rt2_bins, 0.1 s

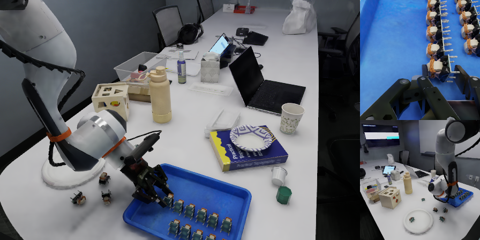R 430 -147 30, -8 -78 -62, -100 3 9, 40. Camera 20 -385 641, 76 34 -56, 38 -92 -4

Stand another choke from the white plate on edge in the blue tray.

0 128 128 128 128 128 128 255
